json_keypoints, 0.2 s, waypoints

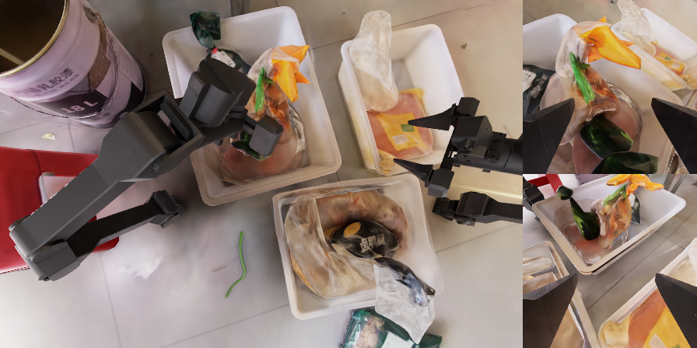R 152 -128 287, 32 69 -65, 91 -42 1, 86. L 218 191 284, 48 -55 -69, -59 -78 21, 86. Camera 38 197 723, 11 -4 -99, 0 -100 4
{"right": {"points": [113.9, -211.5, 364.2, 104.3, -106.4, 286.3, 200.7, -150.4, 287.1]}, "left": {"points": [161.0, 256.7, 366.8, 187.0, 150.0, 295.0, 249.5, 232.4, 273.1]}}

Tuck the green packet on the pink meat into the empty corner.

{"right": {"points": [113.8, -211.6, 364.4, 104.1, -106.5, 286.5, 200.6, -150.5, 287.3]}, "left": {"points": [153.3, 253.3, 367.8, 184.4, 146.3, 298.6, 234.9, 233.9, 266.9]}}
